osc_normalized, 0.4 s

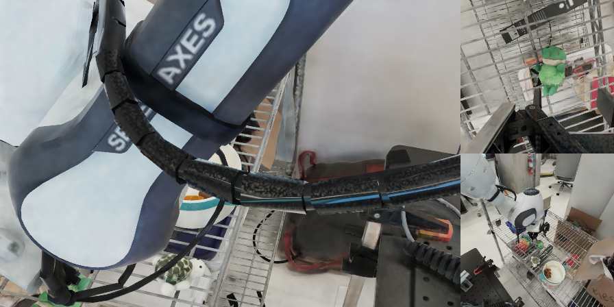R 672 78 101, 20 -4 -98, 96 -19 21, 62. Camera 387 379 594, 21 -69 -69, -96 -30 0

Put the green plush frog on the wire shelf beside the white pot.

[0.001, 0.000, -0.003, 0.000, 0.000, 0.000, -0.40]
